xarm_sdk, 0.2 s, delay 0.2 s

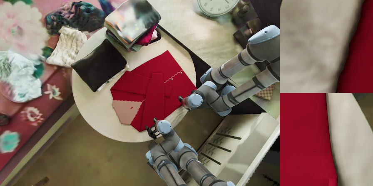R 161 -108 28, 0 -1 -100, -99 17 0, 10. L 197 129 30, 0 0 -100, 98 -17 0, 0. Camera 347 183 1360, 8 -11 -99, -75 -66 1
right.set_servo_cartesian([160.9, -107.7, 27.6, 180.0, -0.3, -99.6])
right.set_gripper_position(93)
left.set_servo_cartesian([197.1, 128.6, 29.8, -179.9, -0.1, 80.0])
left.set_gripper_position(5)

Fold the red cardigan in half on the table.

right.set_servo_cartesian([160.9, -107.6, 27.6, 180.0, -0.2, -99.5])
right.set_gripper_position(0)
left.set_gripper_position(1)
